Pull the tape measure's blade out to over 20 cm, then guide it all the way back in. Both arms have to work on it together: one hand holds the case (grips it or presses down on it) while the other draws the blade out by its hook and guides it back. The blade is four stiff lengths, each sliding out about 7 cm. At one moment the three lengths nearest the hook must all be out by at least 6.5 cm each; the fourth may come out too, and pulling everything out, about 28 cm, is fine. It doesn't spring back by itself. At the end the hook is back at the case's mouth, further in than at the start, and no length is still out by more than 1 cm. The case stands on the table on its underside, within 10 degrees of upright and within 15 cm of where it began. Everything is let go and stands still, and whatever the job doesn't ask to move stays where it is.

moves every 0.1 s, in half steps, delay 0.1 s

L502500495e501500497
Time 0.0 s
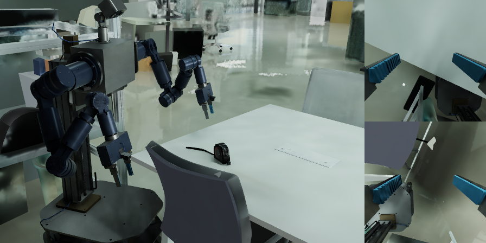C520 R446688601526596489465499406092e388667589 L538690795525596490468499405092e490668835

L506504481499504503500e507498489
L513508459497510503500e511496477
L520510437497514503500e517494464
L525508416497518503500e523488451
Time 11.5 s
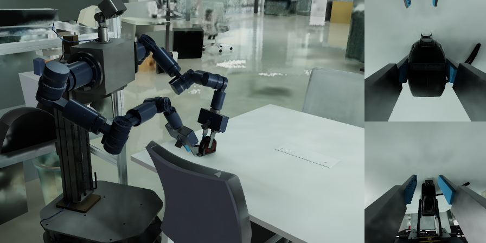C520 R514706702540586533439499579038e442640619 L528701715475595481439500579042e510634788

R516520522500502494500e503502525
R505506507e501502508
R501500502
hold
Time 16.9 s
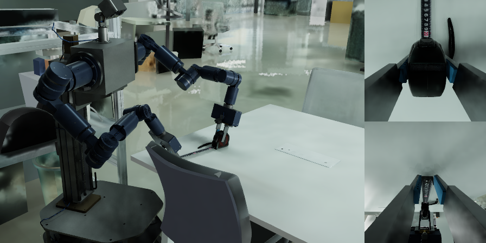C520 R494709696543584532439500579022e428655611 L546701735475595481440500580042e517629797

R497502497 L505500502
R496500499 L503500503
R497500499
hold
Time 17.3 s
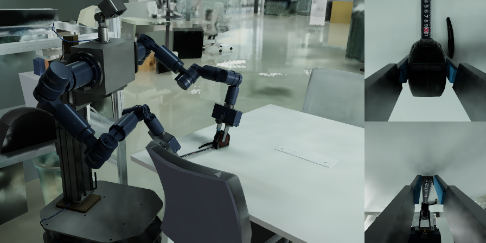C520 R494709696543584532439500579022e428655610 L547702735475595481440500580042e517629797

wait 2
R510500505 L491500493
R521500511 L483500483
R524498515 L480500480
R524498515 L480500480
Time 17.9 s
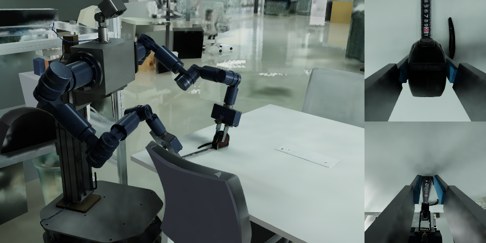C520 R497709697543585532439501579022e430654612 L545702733476595481439500580042e516630797

R524500513 L480500480
R524500513 L480500480
R521500511 L483500483
R521500511 L483500483
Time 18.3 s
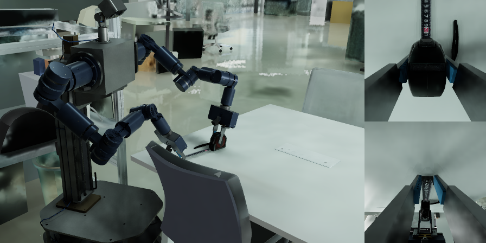C520 R502710699543585532439501579022e433652616 L541702729476595481439500579042e515631795

R522498513 L482500481
R524498513 L480500480
R524500513 L480500480
R524500513 L480500480
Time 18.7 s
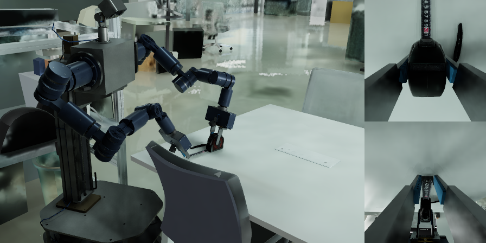C520 R506709701543585532439501579022e435651619 L538702726476595481439500579042e514632794

R524498513e506500528 L480500480
R519498512e503504526 L483500483
R517500513 L486500484
R517500511 L486500486
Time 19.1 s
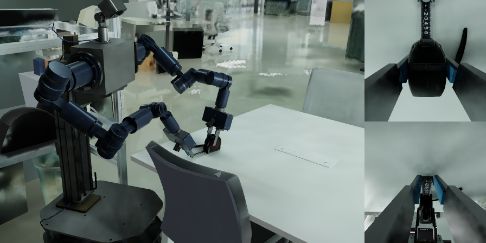C520 R512710704543585532439501579022e437650624 L534702721476595481439500579042e512633791

R515500507 L486500486
R515498507 L487500488
R513498508 L490500489
R511500507e499506520 L490500491
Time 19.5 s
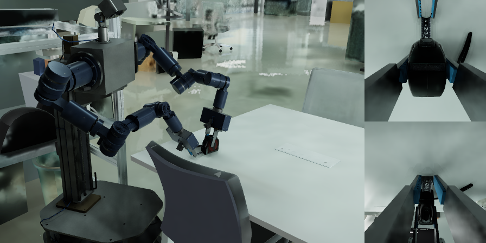C520 R515709706543585532439501579022e438649627 L532701719476595481439500579042e512634790

R510500505e497508520 L490500491
R508500505 L492500490
R508500505 L493500492
R508500505 L494500494
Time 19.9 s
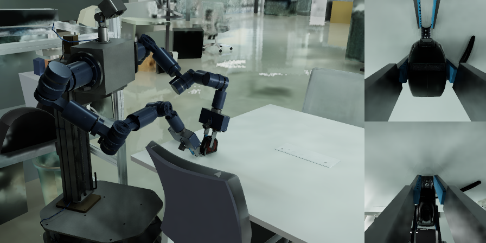C520 R517709707543585532439501579022e438649630 L530702717476595481439500579042e511634789

R508500504 L494500494
R506500504 L494500494
R505500502 L494500494
R505500502e497506514 L496500495
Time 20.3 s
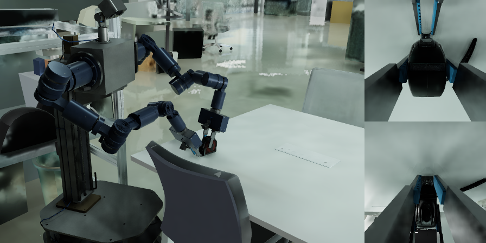C520 R518709708543585532439501579022e439649632 L529701716476595481439500579042e510634788

R505500502e495508515 L496500495
R503500503 L496500495
R503500503 L494500496
R503500503 L495500498
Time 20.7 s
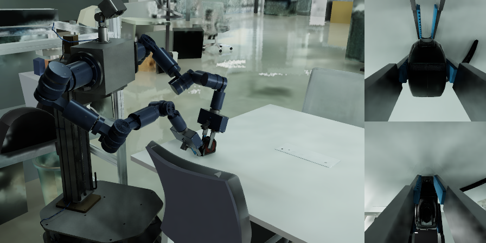C520 R519710708543585532439501579022e438649633 L528702715476595481439500579042e510634787

R505498502 L497500497
L497500497
R500502500 L497502497
R501502502 L499504498
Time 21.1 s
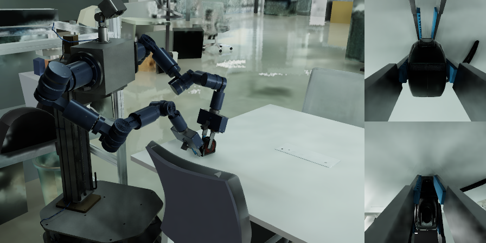C520 R519710708542585532439500579022e439649634 L528702715476595482439500579042e510634787

R503502501 L499504498
R500504500 L497504499
Re495508508 L497504499
Re495506508
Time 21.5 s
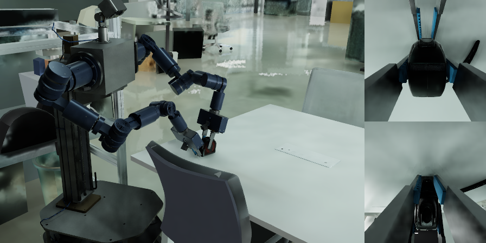C520 R520710708542585532439500579022e438649634 L528702715476595481439500579042e510634787

hold
hold
hold
R503500501500500500521 L499500498500502500528
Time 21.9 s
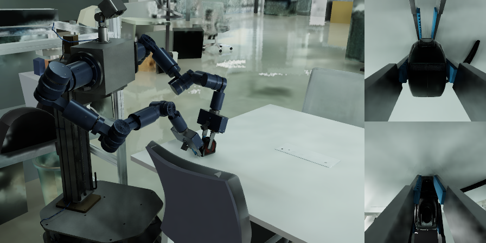C520 R520710708542585532439500579022e438650634 L528702715476595481439500579042e510634787

R503502501500500500521 L499500498500502500528
R500502500500500500512 L499500498500500500520
R500500500
hold
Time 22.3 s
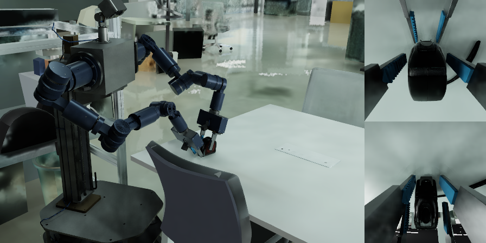C520 R520710709542585532439500580042e438650634 L528702714476595481439500579069e510634787

hold
R497490497 L500488500
R491480493 L500476500
R491478493 L500472500
R491478493 L500472500
R490478491 L500472500
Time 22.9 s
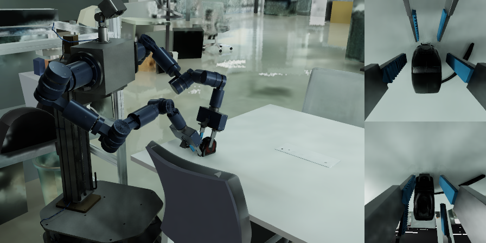C520 R517706708542585533439500579042e438650632 L527697714475595481440500580069e510632786

R492478490 L500472500
R494482494 L500478500
R492482495 L500478500
R491480493e496506499 L500474500
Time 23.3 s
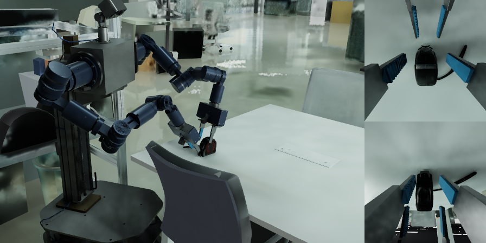C520 R516702707542585533439500579042e438650630 L527692714475595481440500580069e511630786

R493478492e496508499 L500472500
R491478493 L502472499
R491478493 L502472499
R491478493 L500472500
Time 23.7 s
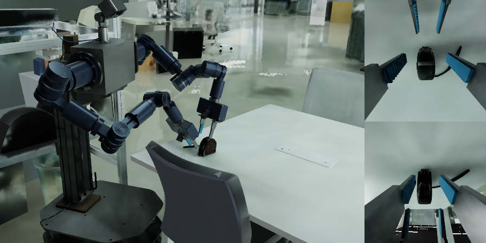C520 R514696705542585532439500579042e438650629 L527686714476595482439500579069e512628786

R492482495 L500476500
R497492497 L501488502
hold
hold
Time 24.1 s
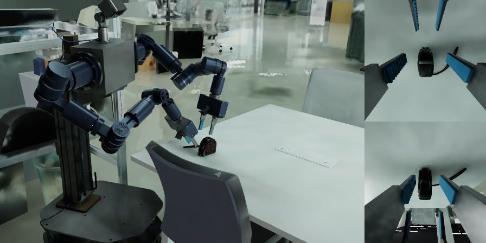C520 R513694704543584532439501579042e438650628 L527683714476595481439500580069e513626786

hold
hold
hold
hold
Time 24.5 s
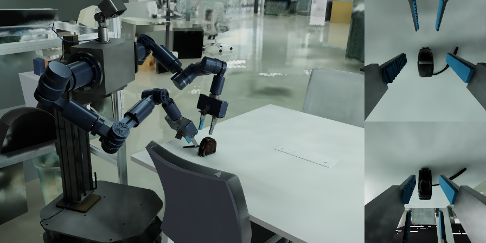C520 R513694704543584532439500579042e438650628 L527683714476595481439500580069e513626786

hold
hold
hold
hold
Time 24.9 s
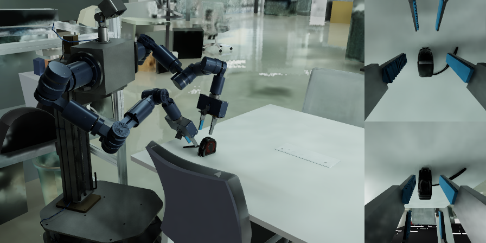C520 R513694704543584532439500579042e438650628 L527683714476595481439500580069e513626786

hold
hold
hold
hold
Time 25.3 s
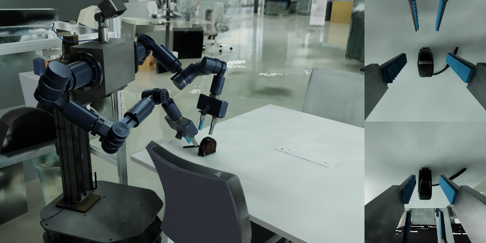C520 R513694704543584532439500579042e438650628 L527683714476595481439500580069e513626786

done
